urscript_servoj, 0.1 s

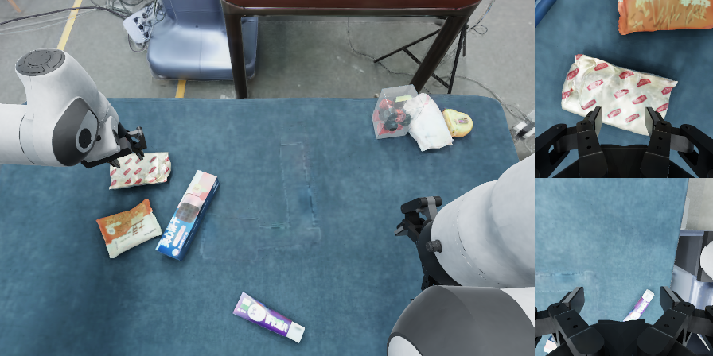R joints 0 -42 1 -153 0 112 44, 329 -248 324, 1 -2 -100, -100 -3 -1, 85. L joints 15 35 -13 -106 13 139 109, 644 279 76, 0 1 -100, -35 94 1, 49. Camera 282 -47 770, 39 -2 -92, -5 -100 0
servoj([-0.0082, -0.7257, 0.0199, -2.6696, -0.0038, 1.9523, 0.7659]) # right
rq_move(0) # right
servoj([0.2590, 0.6030, -0.2356, -1.8417, 0.2217, 2.4218, 1.9014]) # left
rq_move(108) # left

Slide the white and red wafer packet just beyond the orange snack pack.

servoj([0.2753, 0.5423, -0.2558, -1.8503, 0.1912, 2.3689, 1.9225]) # left
rq_move(0) # left
